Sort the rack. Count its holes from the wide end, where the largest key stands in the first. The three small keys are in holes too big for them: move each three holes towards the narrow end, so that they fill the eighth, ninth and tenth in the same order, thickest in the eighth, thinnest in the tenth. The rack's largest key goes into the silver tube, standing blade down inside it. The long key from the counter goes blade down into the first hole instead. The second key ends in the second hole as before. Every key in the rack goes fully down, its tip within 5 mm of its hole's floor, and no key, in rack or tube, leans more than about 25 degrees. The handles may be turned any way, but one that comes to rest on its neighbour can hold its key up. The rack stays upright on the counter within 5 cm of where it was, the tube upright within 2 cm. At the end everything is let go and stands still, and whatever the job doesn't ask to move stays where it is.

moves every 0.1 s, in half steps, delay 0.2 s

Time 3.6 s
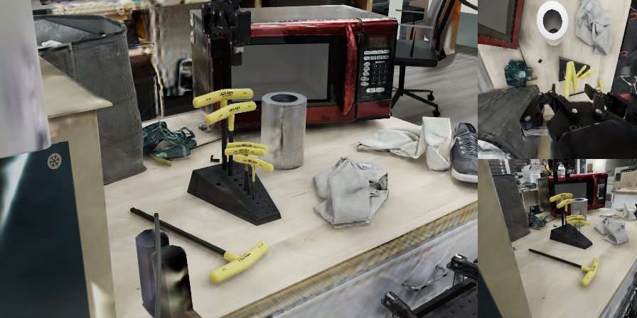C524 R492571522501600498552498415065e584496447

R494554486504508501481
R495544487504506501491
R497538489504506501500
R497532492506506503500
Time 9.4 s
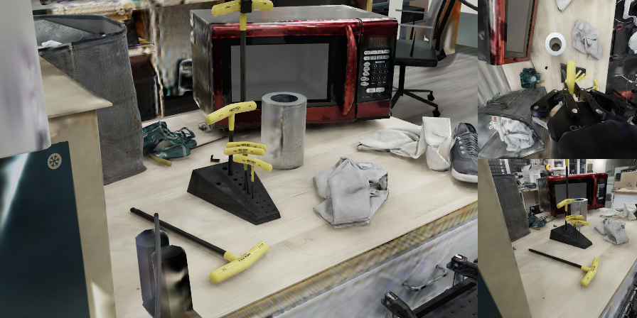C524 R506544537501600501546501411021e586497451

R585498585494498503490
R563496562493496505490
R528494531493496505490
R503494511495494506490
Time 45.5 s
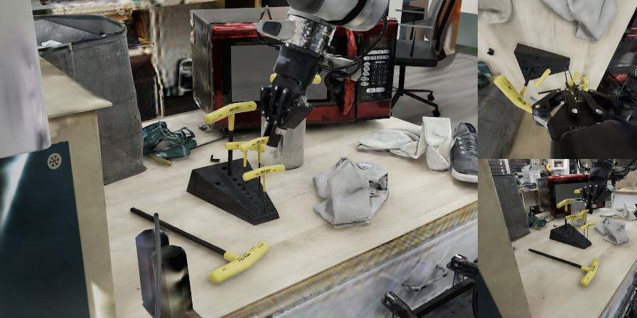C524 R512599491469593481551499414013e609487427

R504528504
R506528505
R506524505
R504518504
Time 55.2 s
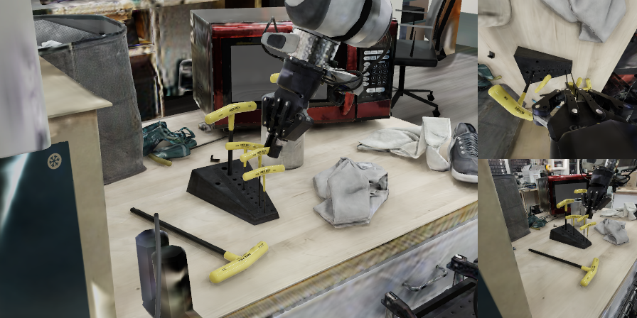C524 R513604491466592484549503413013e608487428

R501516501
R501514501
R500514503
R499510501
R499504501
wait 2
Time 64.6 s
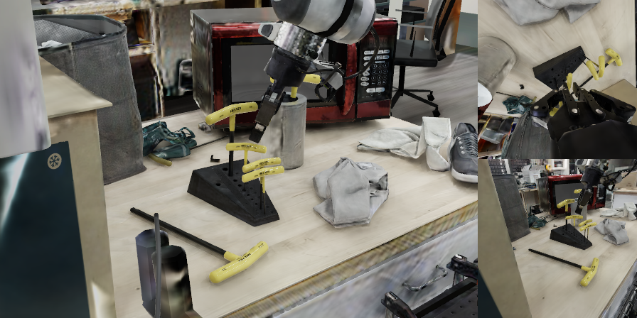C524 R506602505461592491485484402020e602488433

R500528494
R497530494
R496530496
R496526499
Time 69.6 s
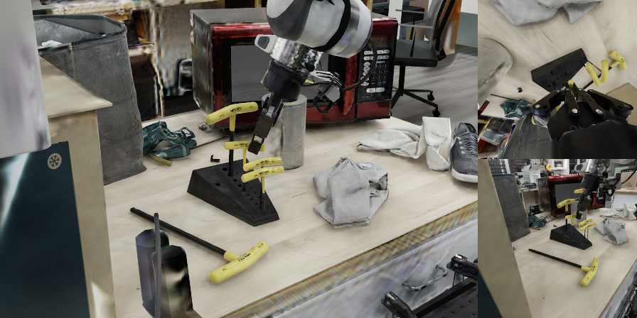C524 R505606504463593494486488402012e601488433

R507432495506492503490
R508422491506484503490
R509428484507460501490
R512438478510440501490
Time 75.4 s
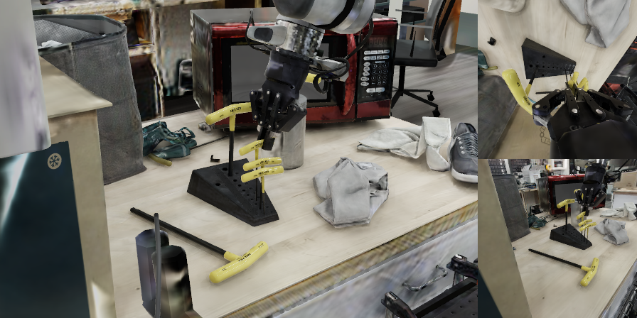C524 R510601493472594480563502422012e604488431

R494512503
R494510503
R493508505
R493508505
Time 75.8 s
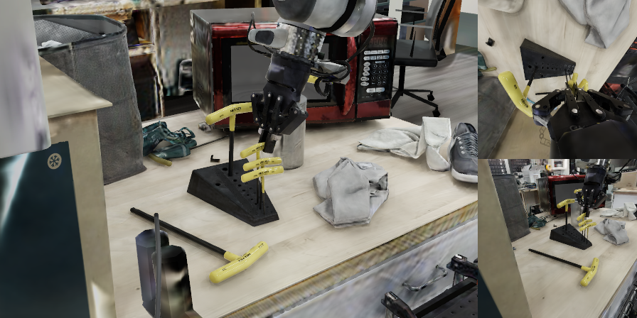C524 R510602493472594481562502422012e604488431

R493508505
R493508505
R494506503
R494504503
R494504503
R494504503
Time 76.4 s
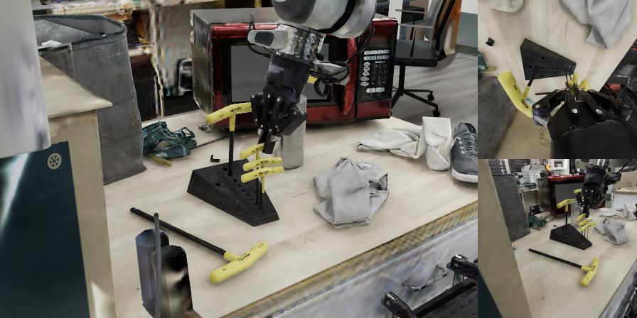C524 R510602493472594481563503422012e604488431

R496504504
R497504503
hold
R501494501
R501490501
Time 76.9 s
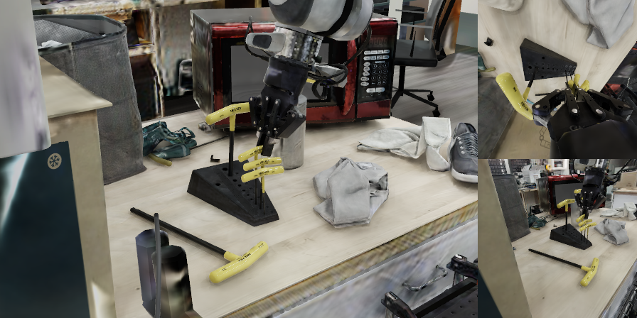C524 R509604494473594480563502422012e603488432

R503490500
R503490500
R500492503496500499490
R499494504491500495490
R500502503491500495490
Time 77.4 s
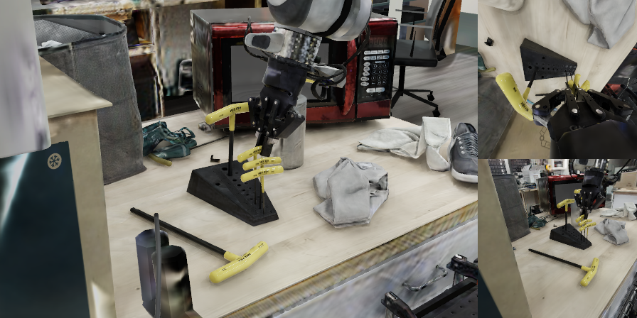C524 R509604494472594480563502422012e602488432

R502512504491500495490
R503522503491502495490
R503526503491502495490
R504526504491502495490
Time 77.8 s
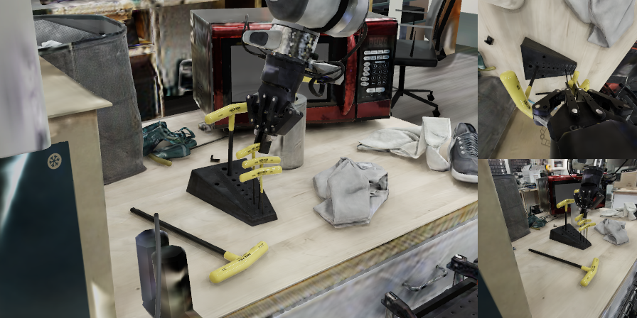C524 R508603494473594478563500423012e601488433

R504520504493500496490
R504514501493500496490
R506510500494500497490
R506506500
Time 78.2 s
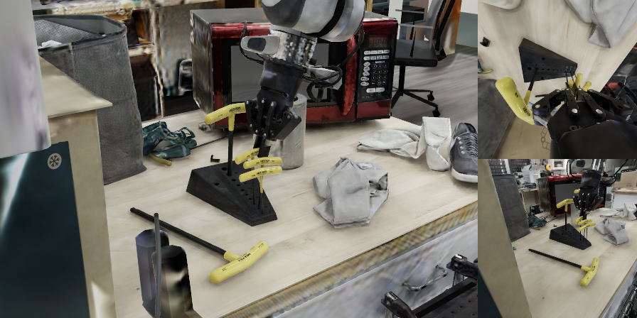C524 R508606495474594477563498422012e599489435

R506506500
R506506500
R506506500
R506506500
R504504498
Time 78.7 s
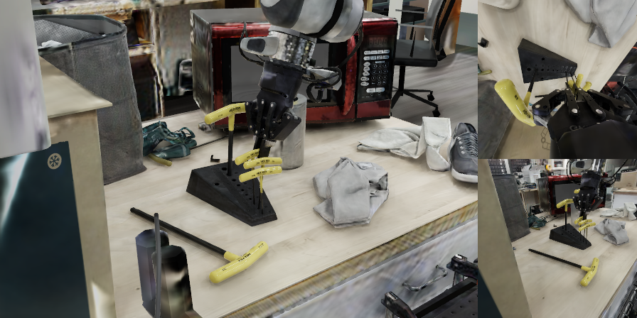C524 R508606495474594476562497422012e599489435

R504504498
R503502497
R503500497
hold
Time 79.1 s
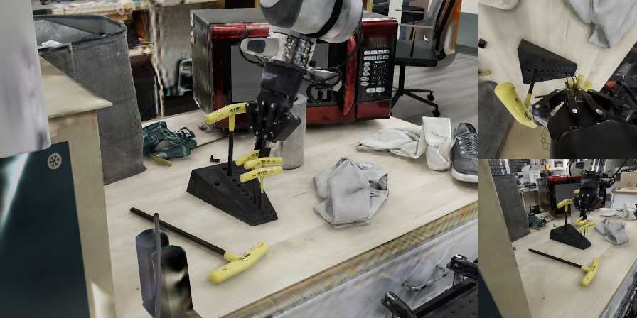C524 R509607495475593475563496422012e598489436

hold
hold
R501500499501500499514
R501500499501500499508
R501500499501500499508
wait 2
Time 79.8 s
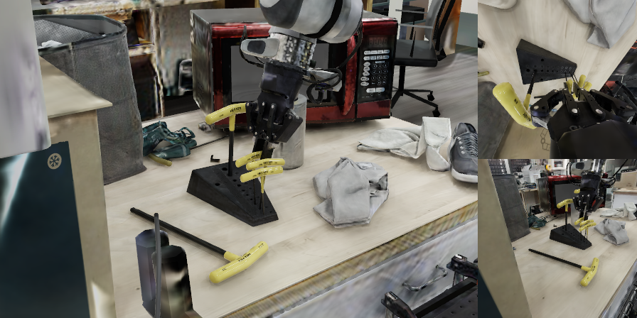C524 R509607494475593474563495422020e598489436

hold
hold
hold
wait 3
R499476501
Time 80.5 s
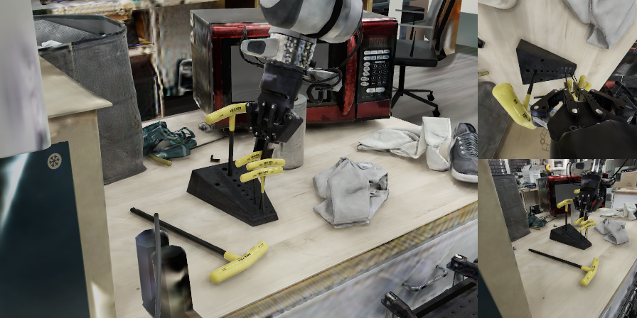C524 R509607495476594474563495423020e598489436

R497454503
R496436499504496501500
R495424490506490500500
R489434471518470501500
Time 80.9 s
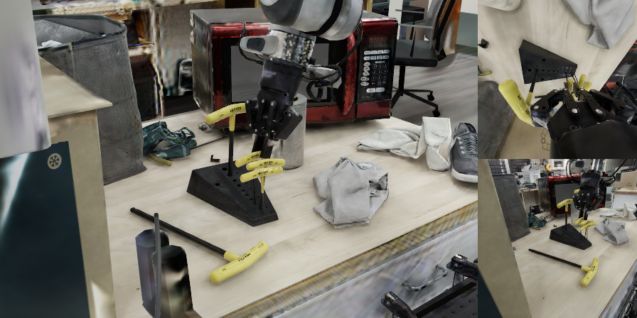C524 R508603496475594477563497422020e600489434

R481450453533452500500
R473466435544434499506
R469476426551424500506
R471492425554418503507
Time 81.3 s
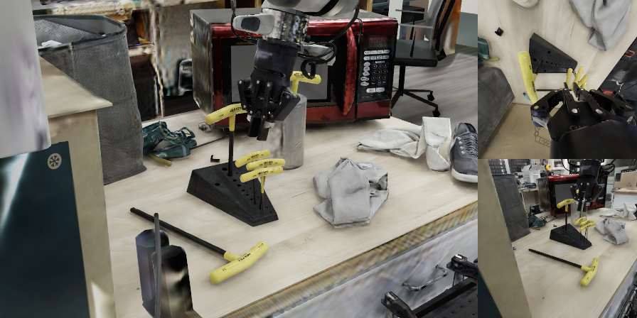C524 R505594492480597486576506436022e604488430

R475502429557416503500
R478518432557416503500
R480530433557416503500
R480546433555416502500
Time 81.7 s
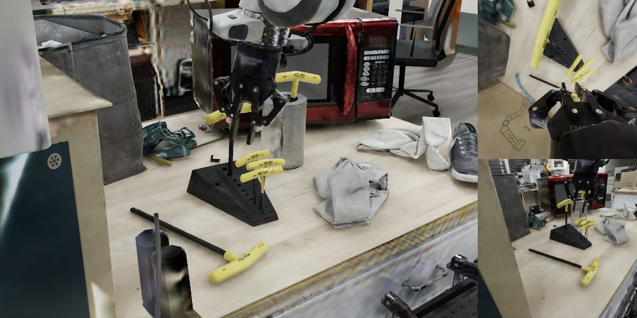C524 R498593481481598507595520475029e607487424

R480558433557416500500
R478572435557416500500
R479578440552420499500
R488566457537444498500
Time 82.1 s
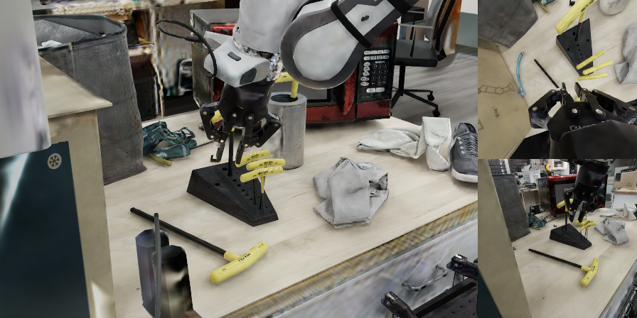C524 R492600471473592528595520524029e607487421

R486564468528454499500
R485554478521464500500
R480556477523464502500
R479558476521466500500
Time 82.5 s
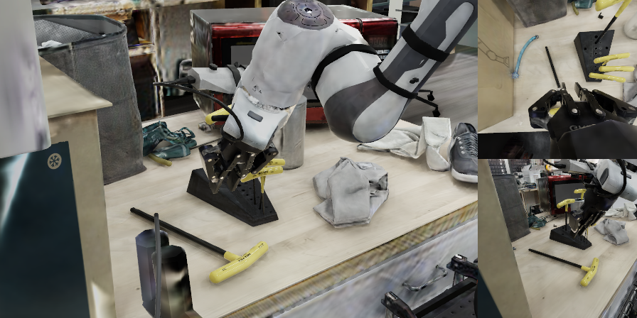C524 R491608464464585537583511555029e603487421

R472558474521466500500
R465556473520464502500
R468542485513476501500
R474528496506488500500
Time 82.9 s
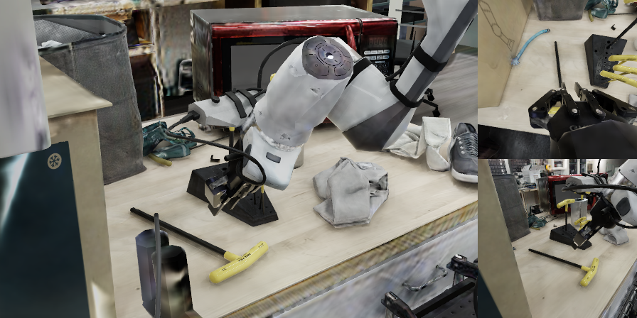C524 R490616459456580541570502572029e598488424

R479514505
R483506509
R488504511
R492504509
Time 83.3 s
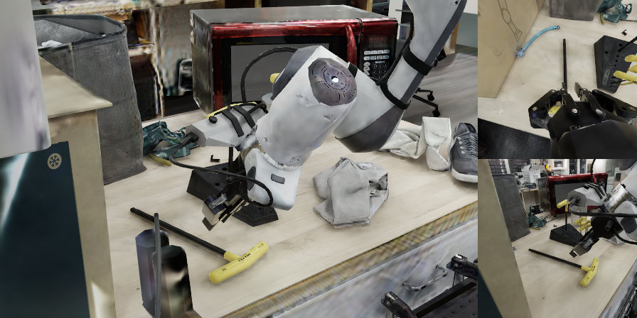C524 R487619457454579540565500576029e594489427

R493506507
R496506504
R497504503
hold
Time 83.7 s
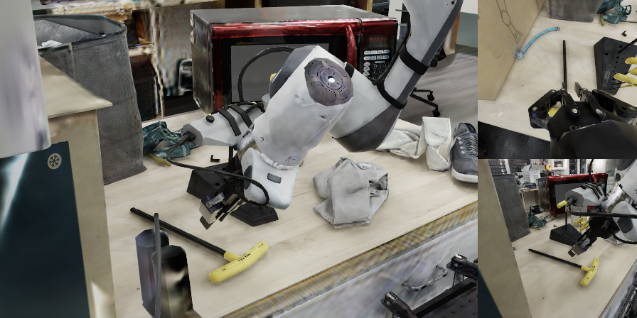C524 R487619459454579541566500575029e593489428

hold
hold
hold
hold
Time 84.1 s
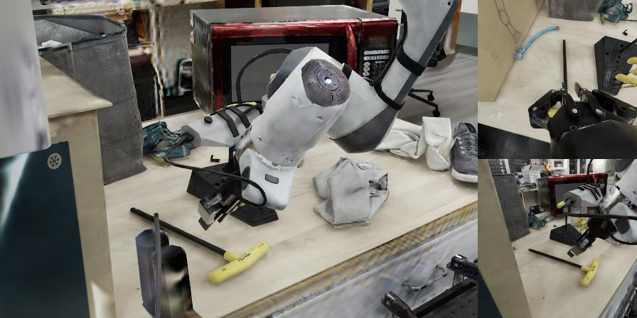C524 R486619459454579540566500575029e592490429

R501514499
R501530499
R500544497
R496548496
R494546495
R491538495
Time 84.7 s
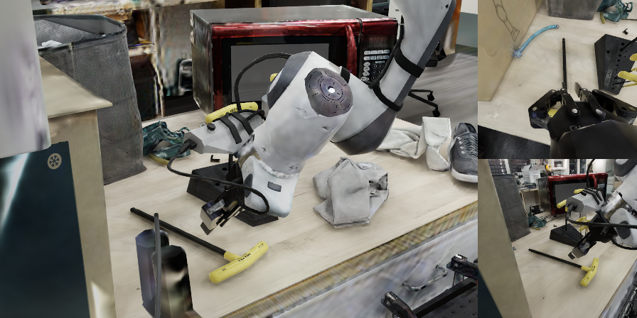C524 R487623459454579541566499575029e590490431

R491530495
R494526495
R494524495
R495524493
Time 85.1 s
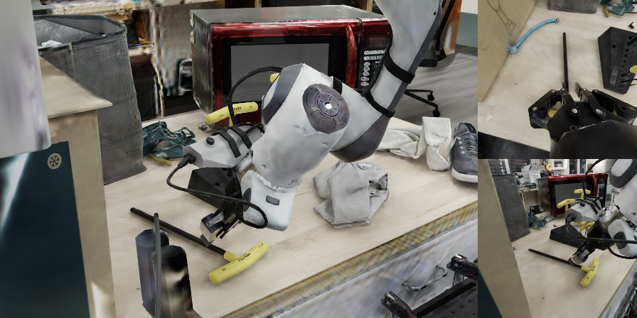C524 R487628459454579541566500575029e586492435

R495522493
R495516493
R497510494
R497506494
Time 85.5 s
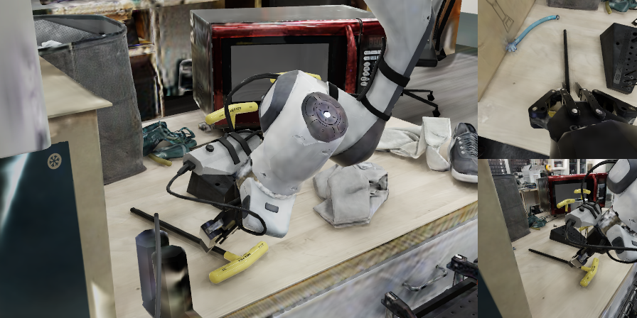C524 R486631459454579541566500575029e585493436

R497504494
R498504496
R500504494
R500504494
R500502497
hold
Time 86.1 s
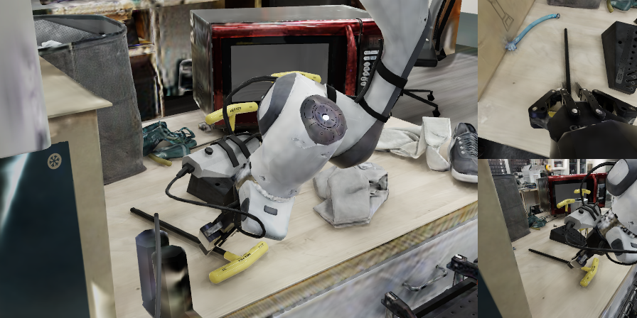C524 R486631458454579540566500575029e584493437

hold
hold
hold
hold
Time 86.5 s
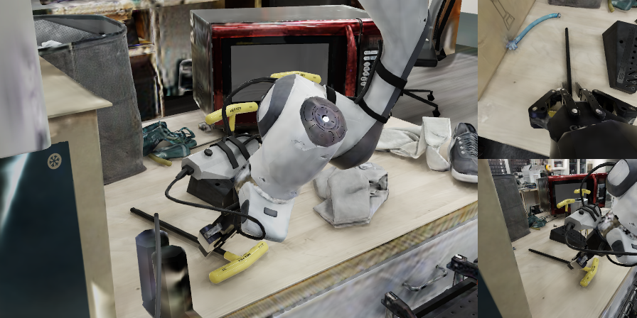C524 R486632458454579541566500575029e584493437

hold
hold
R500500497500500500471
R500500497500500500471
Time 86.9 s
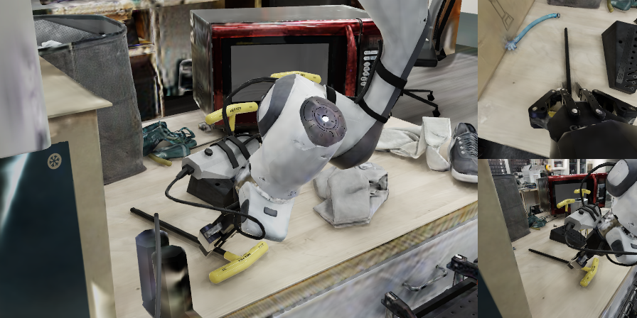C524 R486632458454579541566500575029e584493437

R500500497500500500475
R500500500500502500485
R500500500500502500489
R500500500500502500489
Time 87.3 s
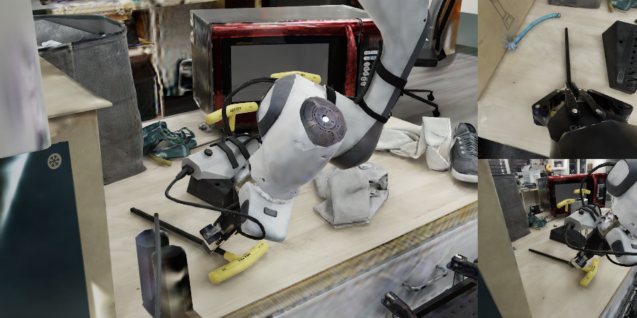C524 R486632458454579541566500575012e584493437

R500500500500502500489
hold
hold
hold
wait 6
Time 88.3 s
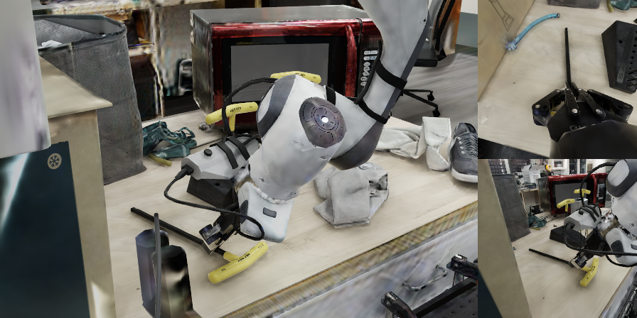C524 R486632458454579541567500574012e584493437

R501472501497504497490
R501444501493508493490
R499418507487516491490
R498406514487516494490
R498396523487518494490
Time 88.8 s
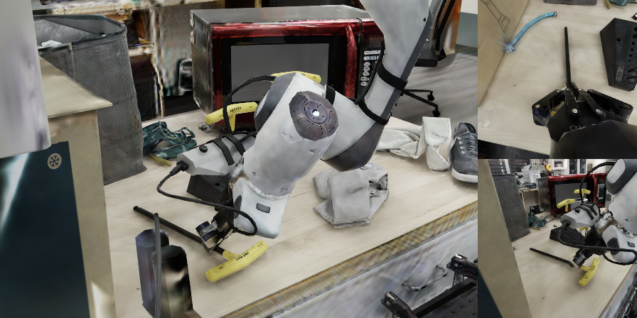C524 R485629458460583540572501569012e585492435

R505400524487516496490
R503398538484524497490
R503406538483526498490
R497390554476540494490
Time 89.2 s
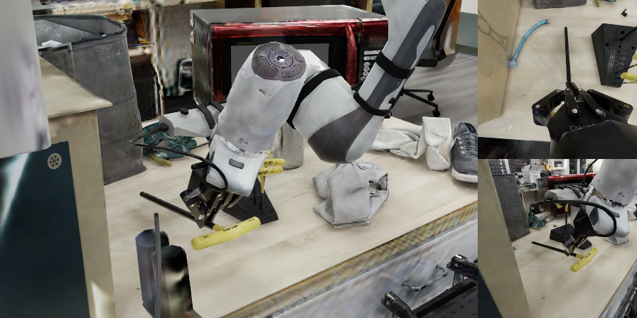C524 R483617461469588536581505559012e591490430

R495408544483530495490
R482386556473542494490
R472370567464554492490
R466352580454566491490
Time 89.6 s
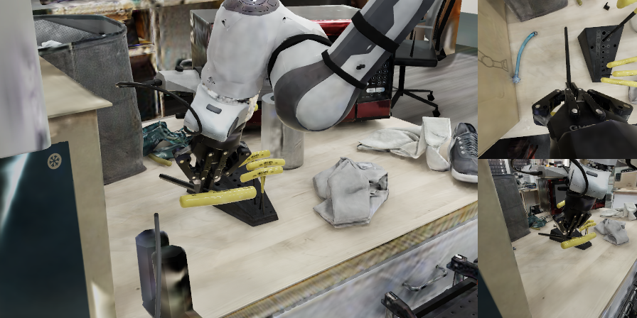C524 R482606467478593529592509539012e595489426

R456340590452572494490
R452352594448574498490
R451370599445578504490
R456390603445580510490
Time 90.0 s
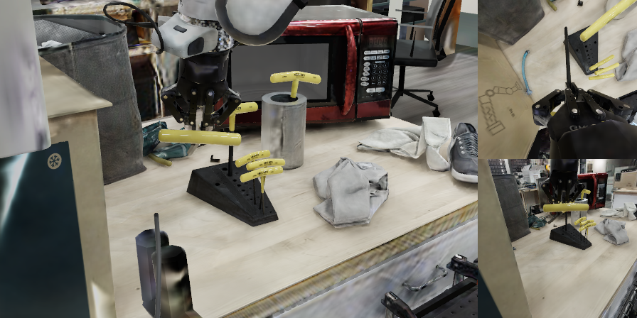C524 R480584477490599511599510501012e594489429

R459402605447582517490
R465414604449582524490
R474420600452584529490
R484430596455582535490
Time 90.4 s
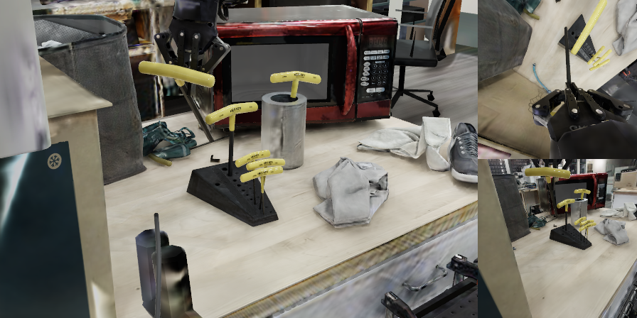C524 R475569490482598489590512458012e591491437

R492436592459582539490
R498446595464584543490
R509456594468586544490
R530470595470586545490
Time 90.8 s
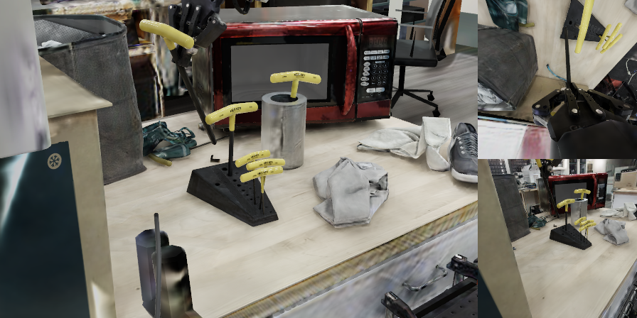C524 R471561503457587478562511423012e592492441

R547478594471586544490
R577502594475578539490
R601524594478572534490
R606538574488548522490
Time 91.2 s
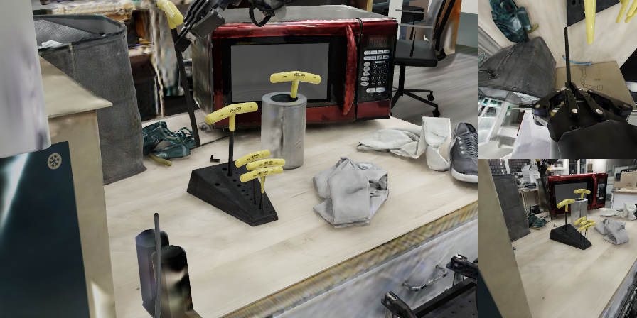C524 R472558517430570486523504403012e596490440

R600544556498530511490
R572524533504514504490
R545504516507508501490
R529488507510504501490
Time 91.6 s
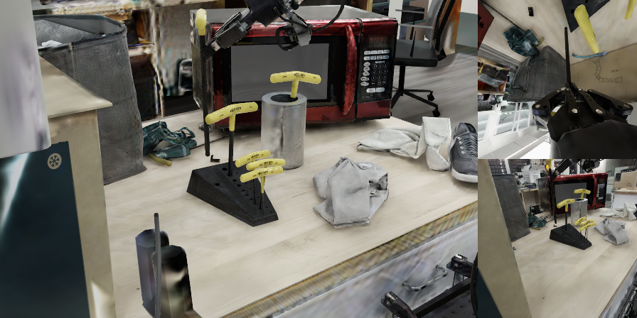C524 R484566526422563495503496400012e599489438

R520482505510502501490
R520482505510502501490
R519486506510502501490
R517488505507502501490
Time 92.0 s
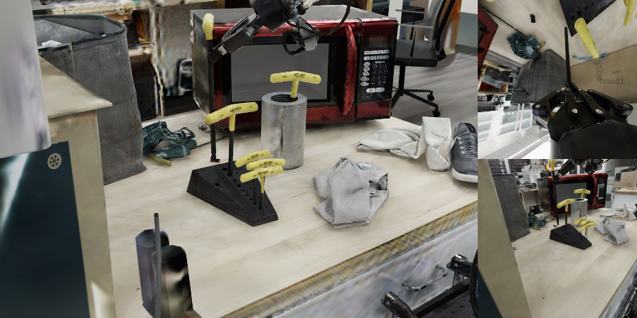C524 R485566527422563496502497400012e600489437

R514492502
R510496501
R504500501
hold
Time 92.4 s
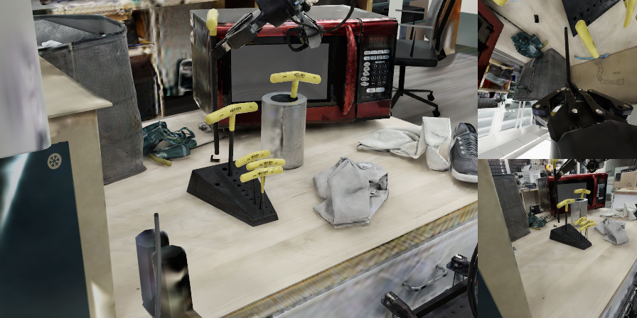C524 R487565527422562499501500400012e601489435

R496504502
R494502503
R494502503
R496502504
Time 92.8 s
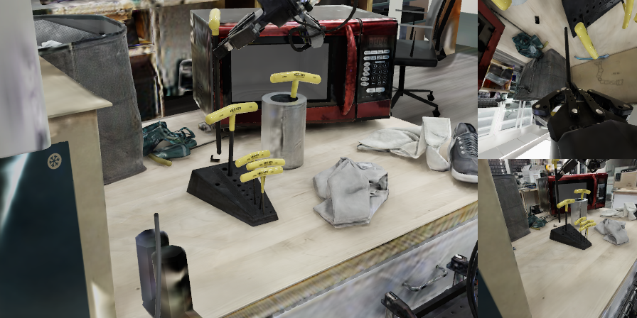C524 R488565527422563499502500400012e601488435

R496502504
R496502504
R496502504
R496502504
R504502490
R512502478
R516502471
R521504465
R525502463
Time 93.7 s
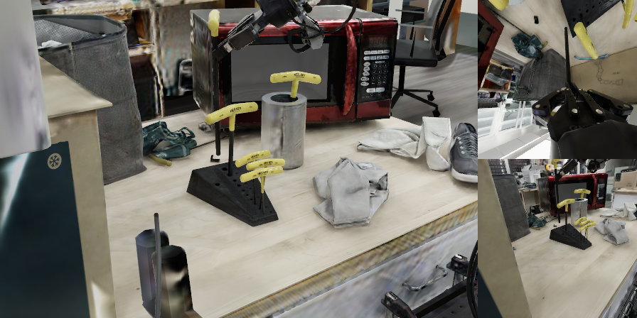C524 R487566526422562498502499400012e601488434

R525498466500500500490
R523500469
R520504472
R517504475
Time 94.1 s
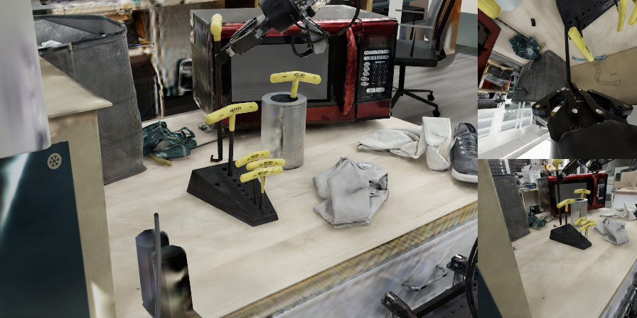C524 R489567523422562498501499400012e602488433

R516508479
R513508482
R512506484
R511502485
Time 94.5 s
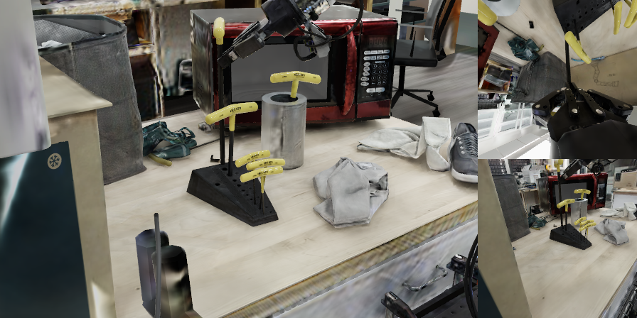C524 R490569522422562498502498400012e603488432

R509498487
R508494488
R506494487
R506494487
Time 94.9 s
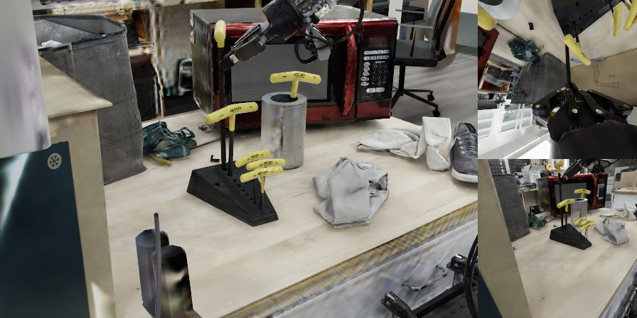C524 R490569522422562498502498400012e603488432

R507496490
R504496493
R501498496
hold
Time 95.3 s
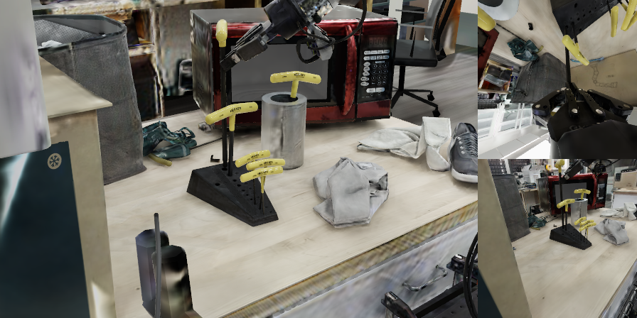C524 R491569520422562498502499400012e604488430

hold
R499502504
R499502504
R499502504
R497502503
R497502503
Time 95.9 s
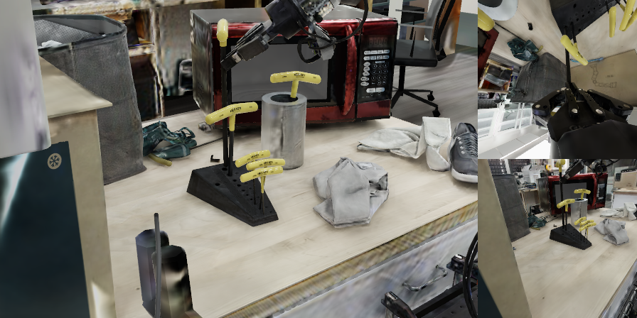C524 R492569520422562498501499400012e604487430

R497502503
R497502503
R497506503
R496510502
R496512502
R496514502
R497516503
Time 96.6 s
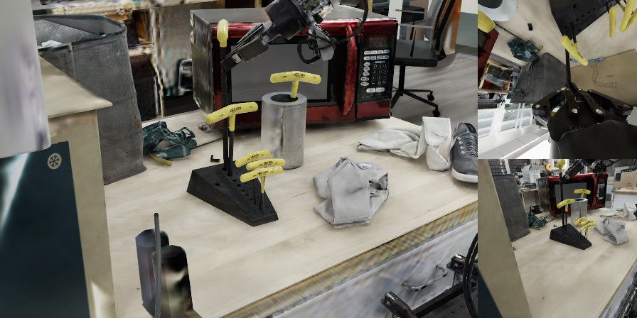C524 R491569520422562498501499400012e604488430

R497516503
R499512501
R499508501
R499504501
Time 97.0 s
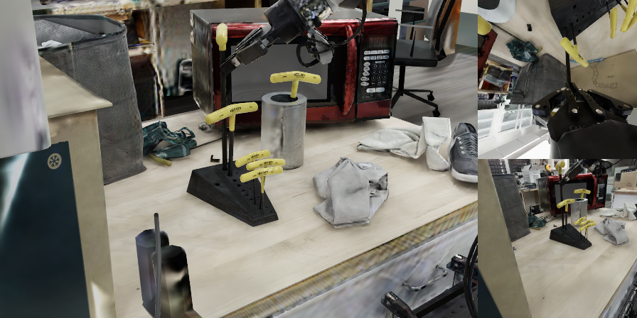C524 R491571520422562498501498400012e603488431

hold
hold
hold
hold
R500514500
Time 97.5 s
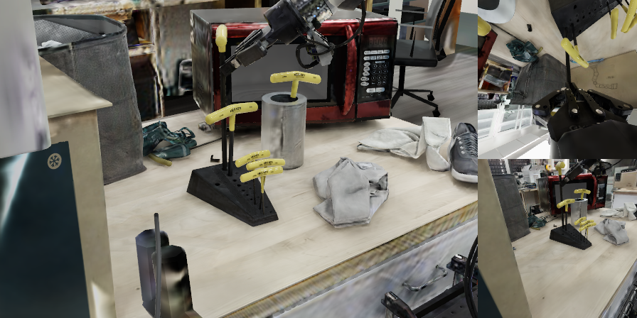C524 R491571520422562498502499400012e603488431

R500524500
R500522500
R500524500
R500522500
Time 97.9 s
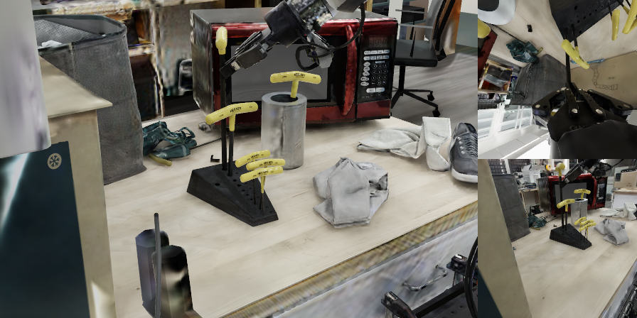C524 R491574520422562498502499400012e603488432

R500520500
R500516500
R500514500
R500514500
